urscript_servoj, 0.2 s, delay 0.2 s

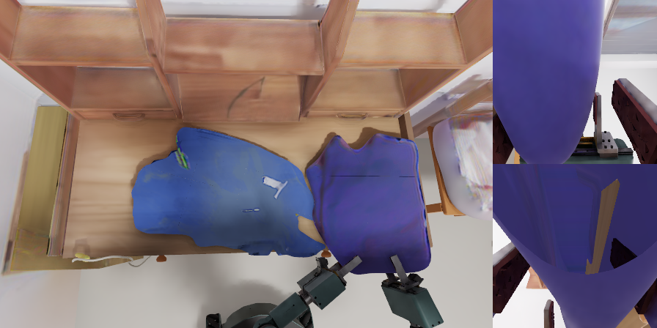R joints 84 -97 79 95 -19 38 -88, 459 -322 25, 97 25 -1, -1 0 -100, 50. L joints -103 -114 157 -77 -31 -5 -25, 469 -224 24, 48 -88 0, 0 0 100, 46. Base. Camera 562 63 788, 24 -6 -97, -11 -99 3
servoj([1.4691, -1.6961, 1.3844, 1.6636, -0.3250, 0.6662, -1.5338]) # right
rq_move(108) # right
servoj([-1.7908, -1.9930, 2.7411, -1.3395, -0.5356, -0.0862, -0.4319]) # left
rq_move(117) # left
set_base([0.000, 0.000, 0.0000])

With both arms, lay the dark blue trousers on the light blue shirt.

servoj([1.4643, -1.6961, 1.3799, 1.7048, -0.3327, 0.6803, -1.5303]) # right
rq_move(229) # right
servoj([-1.7754, -2.0051, 2.7410, -1.3943, -0.5021, -0.0416, -0.4022]) # left
rq_move(251) # left
set_base([0.000, 0.000, -0.0003])
